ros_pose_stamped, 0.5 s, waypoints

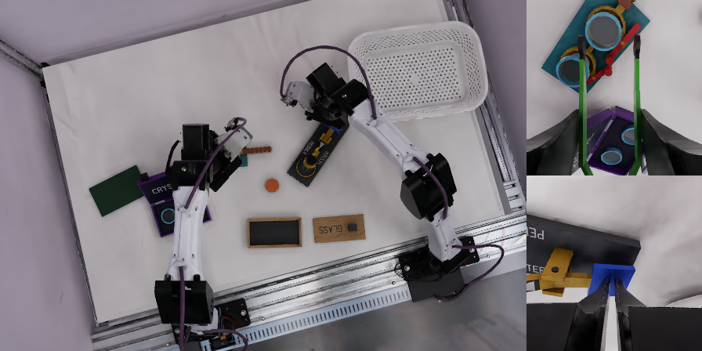R 420 -134 52, 10 14 -99, 82 -57 1, 0. L 374 191 111, 19 -30 -93, -87 -50 -2, 54. Camera 219 108 1322, 8 -2 -100, -26 -97 0
right_pose: {position: {x: 0.4199, y: -0.1337, z: 0.0522}, orientation: {x: -0.883, y: -0.462, z: -0.078, w: 0.038}}
right_gripper: {position: 0.0000}
left_pose: {position: {x: 0.3737, y: 0.1908, z: 0.1107}, orientation: {x: 0.851, y: -0.492, z: 0.161, w: 0.084}}
left_gripper: {position: 0.0541}

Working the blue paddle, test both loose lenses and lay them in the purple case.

right_pose: {position: {x: 0.4199, y: -0.1337, z: 0.0521}, orientation: {x: -0.883, y: -0.462, z: -0.078, w: 0.038}}
left_pose: {position: {x: 0.3817, y: 0.1881, z: 0.1089}, orientation: {x: 0.850, y: -0.494, z: 0.164, w: 0.082}}
left_gripper: {position: 0.0509}
